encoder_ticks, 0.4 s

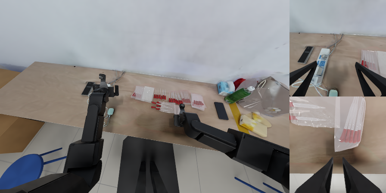R joints -10 37 63 -112 -42 -69 66, 344 -200 64, 9 -3 -100, -12 -99 1, 24. L joints -2 -10 2 105 2 0 -47, 552 274 197, 84 9 -54, 3 -99 -13, 99. Torso joints 16. Base. Camera 219 25 643, 50 1 -87, 1 -100 -1
1940,2473,2769,771,1566,1261,2795,24,2030,1939,2074,3248,2074,2051,1513,99,16,0,0,2048

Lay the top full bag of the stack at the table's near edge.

1939,2473,2769,771,1566,1261,2795,18,2030,1939,2074,3248,2074,2051,1513,99,16,0,0,2048
